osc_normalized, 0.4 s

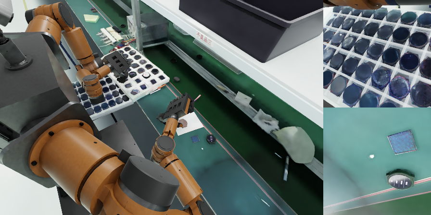R 437 -218 67, 31 -44 -84, -94 -26 -21, 76, tips -95 -68 154, -122 -148 155, -97 -166 152, -38 -91 42, -19 -109 34. L 273 305 87, -32 32 -89, 46 87 15, 72, tips -95 69 153, -116 141 153, -94 163 151, -37 91 42, -19 109 35. Camera 70 -559 823, 32 51 -80, 84 -54 0

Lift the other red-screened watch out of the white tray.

[-0.002, -0.001, -0.001, 0.000, 0.000, 0.000, 0.00, 0.000, 0.000, 0.000, 0.000, 0.000, 0.000, 0.000, 0.000, 0.000, 0.000, 0.000, 0.000, 0.000, 0.000, 0.000, 0.002, -0.002, -0.093, -0.003, -0.004, 0.089, 0.06, 0.000, 0.000, 0.000, 0.000, 0.000, 0.000, 0.000, 0.000, 0.000, 0.000, 0.000, 0.000, 0.000, 0.000, 0.000]
